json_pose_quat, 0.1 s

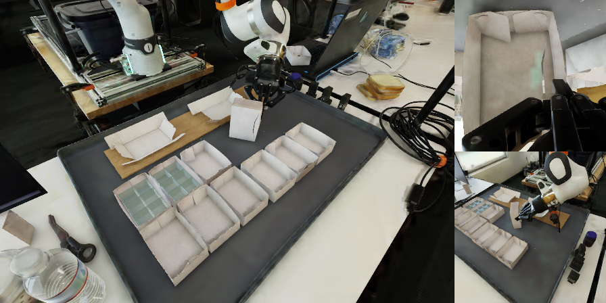R 584 73 72, 47 -68 -57, 82 57 -1, 2. Camera 919 -362 469, -52 47 -72, 66 75 1
{"arm": {"position": [0.584, 0.073, 0.072], "rotation": [0.411, 0.407, 0.786, -0.217], "gripper": 0.002}}

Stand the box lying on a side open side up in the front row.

{"arm": {"position": [0.584, 0.073, 0.077], "rotation": [0.408, 0.409, 0.788, -0.213], "gripper": 0.000}}
